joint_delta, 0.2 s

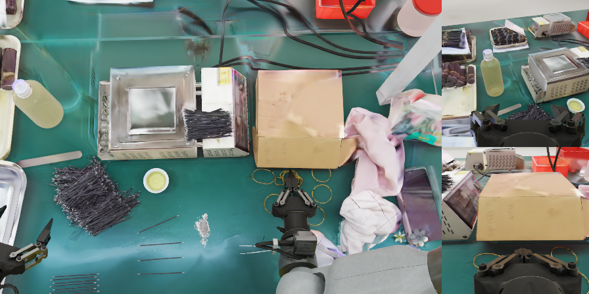R joints -13 44 -95 109 64 38 78, 404 -183 18, 87 -2 -50, -3 -100 0, 0. L joints 116 -68 -72 -137 -24 33 32, 300 322 215, 78 -24 -57, -29 -96 -1, 89. Camera 171 -24 1212, 24 -1 -97, -3 -100 0

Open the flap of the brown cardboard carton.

R490484536505507472480500
